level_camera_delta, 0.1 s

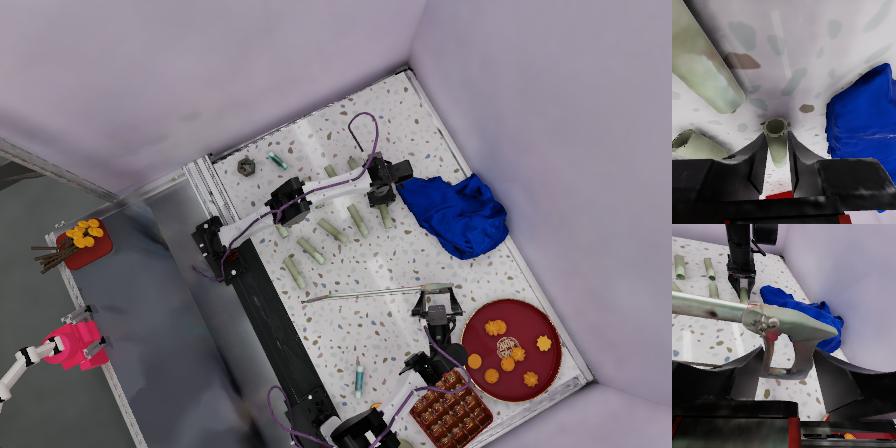R 276 1258 22, -4 12 99, 94 -32 7, 69. L 147 1420 295, 10 99 3, 96 -11 25, 26. Camera 1434, 0 99 16, 100 0 0

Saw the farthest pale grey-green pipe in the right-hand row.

R500500500500500500461 L505495501501498497474
